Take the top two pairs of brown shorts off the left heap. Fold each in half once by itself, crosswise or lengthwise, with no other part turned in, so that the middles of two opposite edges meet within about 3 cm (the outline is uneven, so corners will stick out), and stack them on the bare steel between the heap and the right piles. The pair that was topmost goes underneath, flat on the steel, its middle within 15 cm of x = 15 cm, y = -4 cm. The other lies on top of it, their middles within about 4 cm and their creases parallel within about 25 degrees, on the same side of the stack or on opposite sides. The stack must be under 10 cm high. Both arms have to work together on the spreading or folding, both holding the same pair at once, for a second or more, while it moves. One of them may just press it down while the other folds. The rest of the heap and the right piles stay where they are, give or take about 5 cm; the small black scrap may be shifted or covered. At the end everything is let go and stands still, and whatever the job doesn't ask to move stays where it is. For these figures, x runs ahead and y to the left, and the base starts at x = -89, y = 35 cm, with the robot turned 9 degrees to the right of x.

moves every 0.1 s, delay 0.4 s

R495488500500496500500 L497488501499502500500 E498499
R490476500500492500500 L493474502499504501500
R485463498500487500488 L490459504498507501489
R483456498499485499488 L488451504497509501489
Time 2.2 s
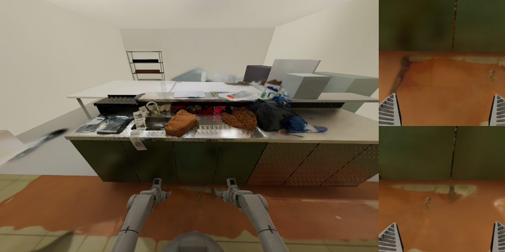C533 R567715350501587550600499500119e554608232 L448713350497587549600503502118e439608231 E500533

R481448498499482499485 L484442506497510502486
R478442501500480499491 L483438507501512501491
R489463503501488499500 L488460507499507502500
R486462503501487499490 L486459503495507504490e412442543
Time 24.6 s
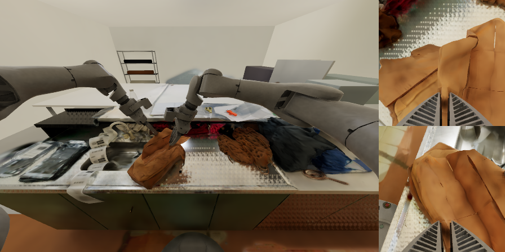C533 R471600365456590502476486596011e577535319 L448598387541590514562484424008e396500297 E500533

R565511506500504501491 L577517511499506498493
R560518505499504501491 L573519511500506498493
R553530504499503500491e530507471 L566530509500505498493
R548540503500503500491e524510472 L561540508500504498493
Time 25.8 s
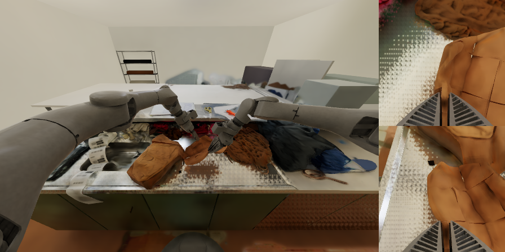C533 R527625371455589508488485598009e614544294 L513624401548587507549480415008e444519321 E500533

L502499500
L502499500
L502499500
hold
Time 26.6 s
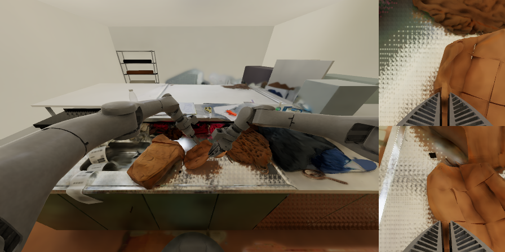C533 R528633371454589507489486598009e614547293 L514632400548587506548479415008e447525321 E500533

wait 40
R500507499501501500492 L500507500502500501493
R501515498502501500492 L500513500504500501493
R503523494503501500492 L500519497506500502493
R503528492504502500492 L498522497507500503493
R504529489505503501492 L497521495508500503493
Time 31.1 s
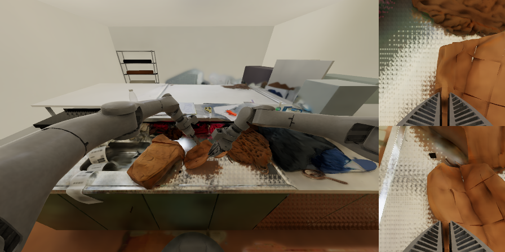C533 R527633371454589508489485598008e614548293 L514632401548587507548480415008e446526321 E500533

R506529487505503501492 L497518497510500503493
R507528484506503501492 L497515498511500504493
R508527483507504501492 L496514499511500504493
R508525483505504500492 L497509498506500503493
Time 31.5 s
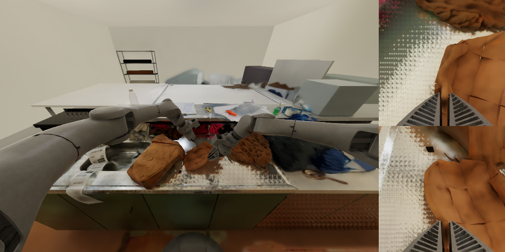C533 R527641370454587515491479597008e616551288 L515638402545588517548492413008e437530321 E500533

R508522485504504500492 L497505497
R508516491504503500492 L498502499
R508513492503502500492 L497502498
R506508495502502499492 L499492491
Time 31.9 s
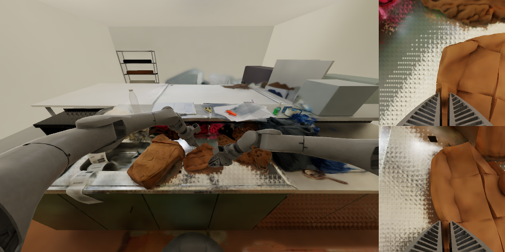C533 R528650366452584525496469595008e620554279 L514643402541586531548508413008e428535319 E500533

R505505497 L502483483498499500493
R506504499501502499492 L505481478498500500493
R505503500 L506483475498500500493
R504504498 L508486470497500500493e487506495
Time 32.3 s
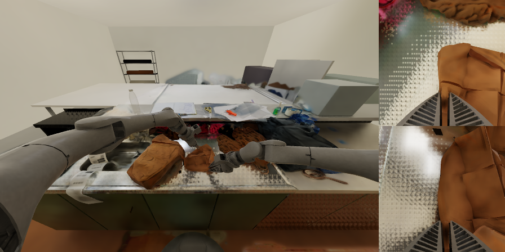C533 R529655362452582532500464593008e623555273 L515643401541586531548509413008e427535318 E500533

R503503499 L509490466497501500493e488509495
R502502499 L510503460496501499493
L510507462497500499493
L510513464497500500493
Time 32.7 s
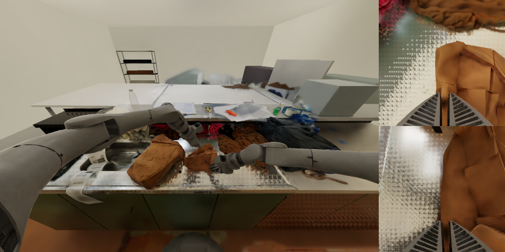C533 R530656362453581534501462593008e623555272 L517634393541586530549507413008e422534317 E500533

L510517464497501500493e497509497
L509519470e498507498
L508516478
R500498502 L508519477
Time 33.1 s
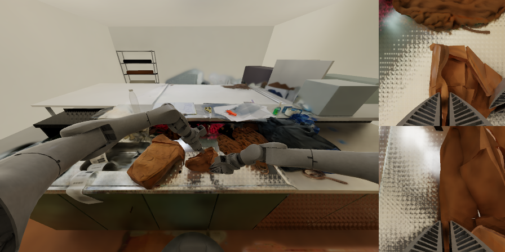C533 R530656362453582534501463593008e623555272 L522634380542587527549503413008e418539315 E500533

R499498502 L509522474497501499493
R498497502 L508518477497501499493
R497496503 L506514479496502499493
R496495504 L506510480496502499493e502498501
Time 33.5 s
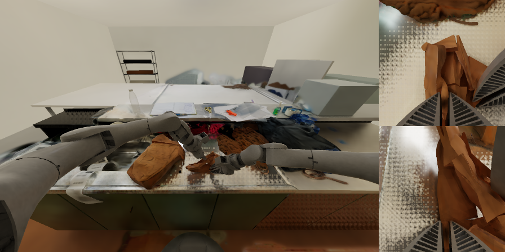C533 R531657361454582533501463593008e623555272 L524640372541587528550504413008e417543314 E500533

R496495505 L506508481496502500493e502496502
R496494506 L506503483496502499493
R496494506 L506504483496503499493
R495494506 L506505482496502499493
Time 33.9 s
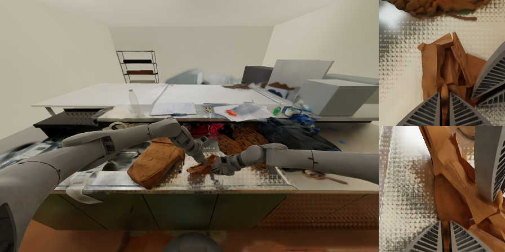C533 R532658360454583533501464593008e623555271 L524645370541586529550505414008e417546313 E500533

R495494506 L506505483496502499493
R496494506 L506505483496502499493
R496494506 L506504483496502499493
R495494506 L506504483496502499493
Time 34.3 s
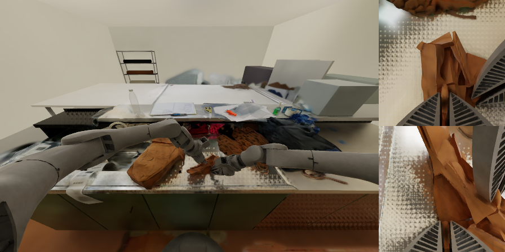C533 R532658360454583532501464593008e623555271 L524645370541587529550505414008e417545313 E500533

R493490508503499502515 L509506474494503499493
R491486511503498502515 L513507465492504498493
R495481508503498502513 L512507467492504498516
R500479502 L506505482496502499516
R506475500 L503500485496502500514
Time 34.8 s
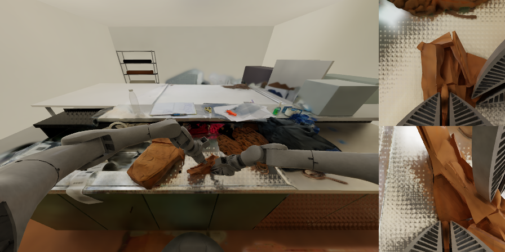C533 R532658360454583532501464593009e623555271 L524645369541587529550505414008e417545313 E500533

R510474498 L499495490498501500505e498491502
R514468499497498500500 L495486492
R517463500493496499500 L493479497
R511460504493495499500 L487473501
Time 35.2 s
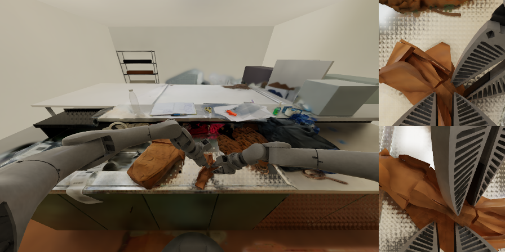C533 R533653361453582533501463593021e624553270 L527646363543587523548499412019e417545313 E500533

R505461505493496499500 L482469502
R498459507492495499500 L476462505
R495457509492495499500 L471458506
R492458511493496499500 L470458508500501500505e479462490
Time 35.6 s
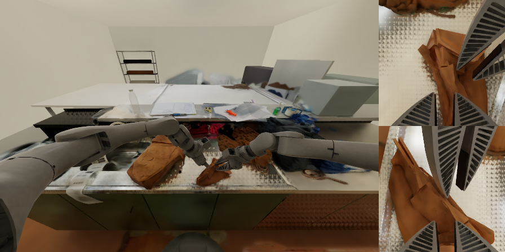C533 R539642358453585526496469595022e626548268 L525640360544588521547497412022e414541313 E500533

R491461511493496499500 L470459508500500500505e481461489
R491469509495497500505 L478464511
R492477508497498501505 L484475507
R495487504 L492489501
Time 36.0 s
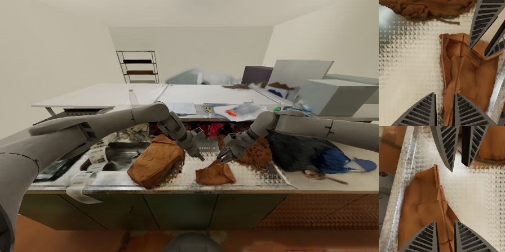C533 R539628359454588512490481598022e624544277 L515625361544588520547497412023e407532310 E500533

R496492502 L498496500e500492500
R497495500 L501499498e502494501
R497496500 L503496500
R497496500 L502498499
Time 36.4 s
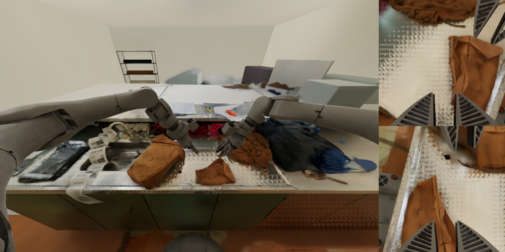C533 R537619362455589504486488598025e621542285 L507614364544587521548497412025e401522306 E500533

R497496500 L502499498
R498497500 L502500498
R499498500
hold
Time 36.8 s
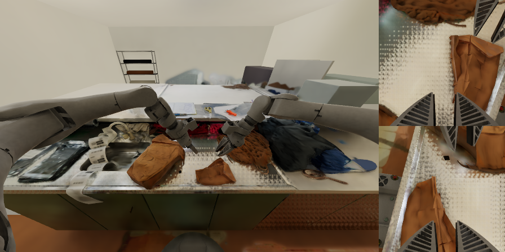C533 R537618362455589504486488598025e620542286 L507613365543588521548498412025e401520306 E500533

hold
hold
hold
R503508489500499499500 L510507502499500502500
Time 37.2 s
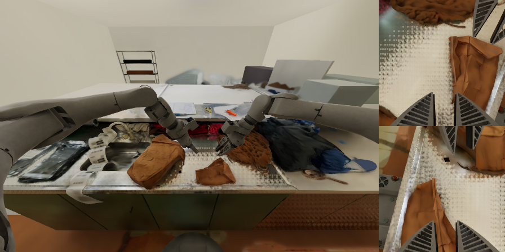C533 R537617362454589504486488598025e621542285 L507613364544587521547497412025e402520307 E500533

R506517478501497499500 L520514503499499503500
R511530467501497499500 L529522505499497505500
R513537461501497498500 L535528505498497506500e548501525
R513540462501496498500 L537530504498497506500e552500523
R511541465500496499500 L538524509500497505500
R508539475500497499500 L532524506500498503500
R504537485 L526524503500499502500
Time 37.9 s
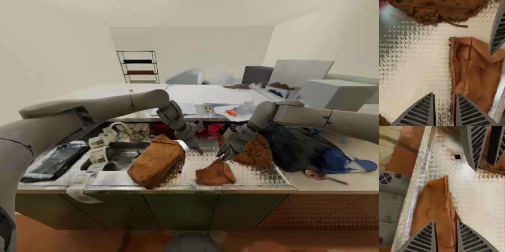C533 R539624353455589504482487598025e624543279 L515620365539590520550498414025e412522313 E500533

R501537491 L519524502
R500538494500499499500 L516523503500499502500e527505504
R499531495 L512518502e522502503
R498524495 L511510503
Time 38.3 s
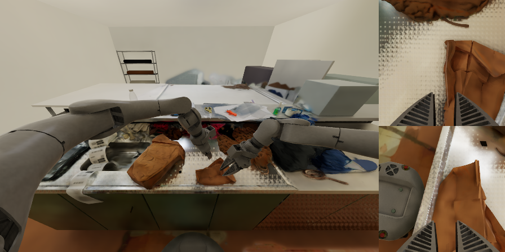C533 R542638343456590503478486596025e627545270 L529631368532593520554499416025e430524320 E500533

R499514496 L505505503
R500507496 L501503502
R501505497 L499501502
R501504498 L499501502
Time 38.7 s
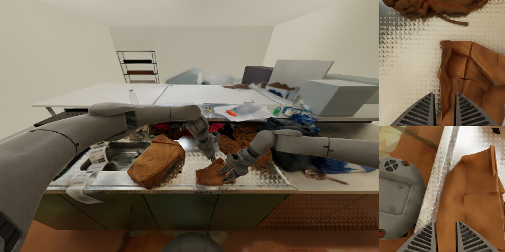C533 R542650342457590503477485596025e626548270 L534639368530593520554500416025e439526321 E500533

R501504498 L499501502
R500503498 L499501502
R500502499
hold
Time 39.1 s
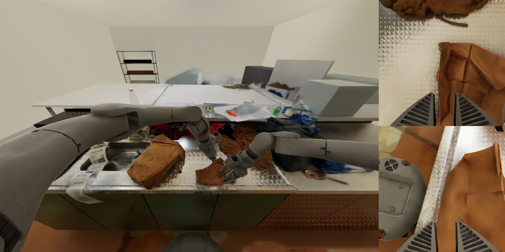C533 R542652341457590503477485596025e626549270 L535640368531593519554500416025e440527321 E500533

hold
hold
R500502498 L499505502
R500504497 L498511504
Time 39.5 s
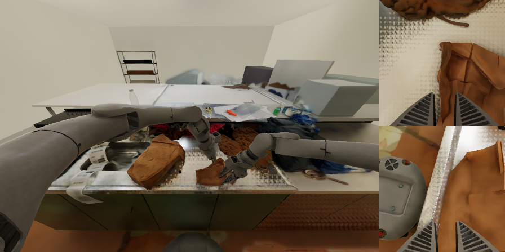C533 R542653341457590503476486596025e626549270 L535640369530593520554500416025e441527321 E500533

R500505497 L498515503
R500506497 L498516503
R500506499 L499515501
R500506500 L501513499
R500505500 L501510499
R500505500 L501508499
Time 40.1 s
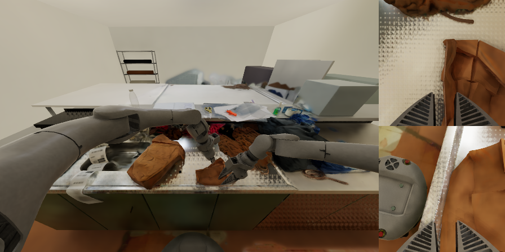C533 R542654340457590503476486596025e625550270 L534644370530593520554501416025e441529321 E500533

R500503500 L500505499
L500502499
hold
hold
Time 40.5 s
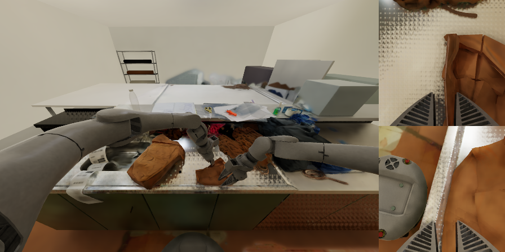C533 R542657340457590503476486596025e625550270 L534649371530593520554500416025e442531321 E500533

hold
R500501501
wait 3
R500506501
R500507501
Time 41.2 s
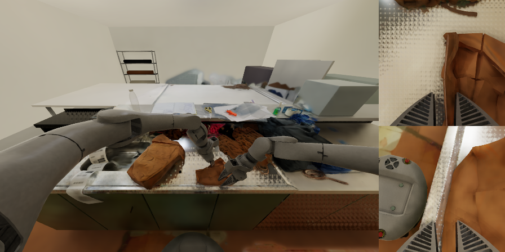C533 R542657340457590503476486596025e625551270 L534650370530593520554500416025e442531321 E500533

R500504500
R500501499
R500502499
R500501499
hold
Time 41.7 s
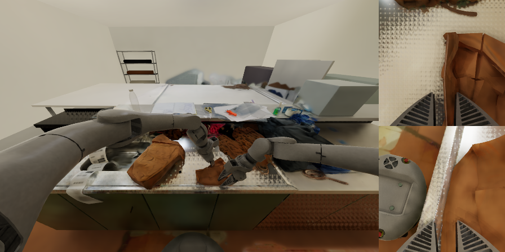C533 R542658340457590503476485596025e625551270 L534650370530593520554500416025e442531321 E500533

hold
R500500500
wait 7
R500500500500500500474 L500500500500500501475
R500500500500500500474 L500500500500500501475
R500500500500500500491 L500500499500500500493
R500500500500500500491
R500500500500500500491
hold
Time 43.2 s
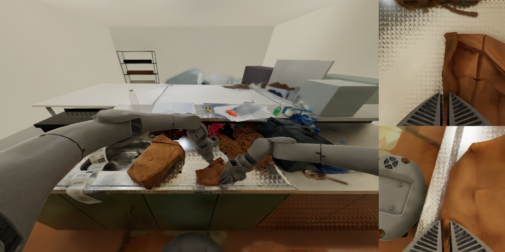C533 R542659340457590503476485596009e625551270 L534650371530593520554500416004e443531321 E500533

hold
hold
hold
hold
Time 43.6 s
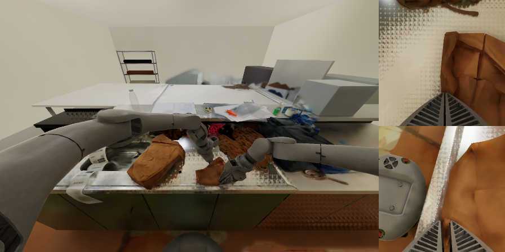C533 R542659340457590503476485596009e625551270 L534650371530593520555501416000e442531321 E500533

L501500500500500500514
L501500500500500500511
L500500500500500500509
hold
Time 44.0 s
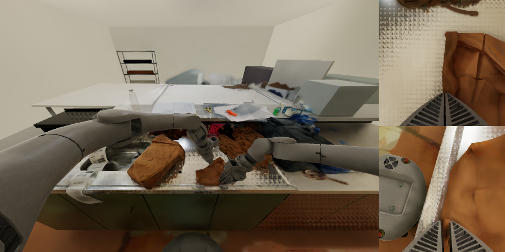C533 R542659340457590503476485596009e625551270 L534650371530593520555501416000e442531321 E500533

hold
hold
L500500500500500500516
L500500500500500500516
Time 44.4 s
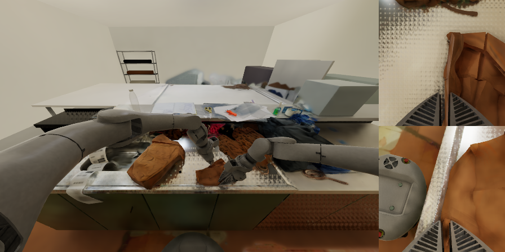C533 R542659340457590503476485596009e625551270 L534650370530593520554501416010e443531321 E500533

L500500500500500500509
hold
hold
hold
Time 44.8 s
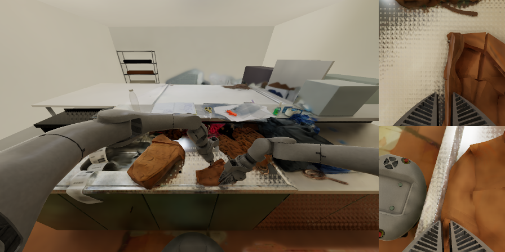C533 R542659340457590503476485596009e625551270 L534650370530593520555501416020e443531321 E500533

L500501501
L500502501
L501505502
L502508502
L501509503
L499509503
L499507501
